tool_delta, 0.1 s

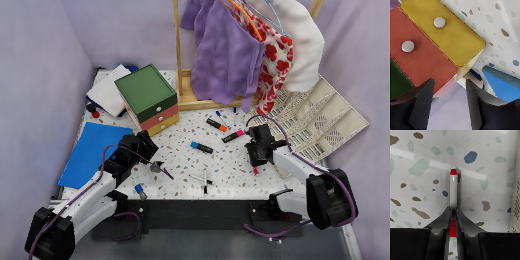R 253 949 371, -10 93 34, 96 1 27, 8. L -212 859 446, 30 61 73, -55 74 -39, 46. Camera 968, 0 87 49, 100 0 0

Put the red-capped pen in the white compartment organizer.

R500500500500500500521 L500500500500500500499
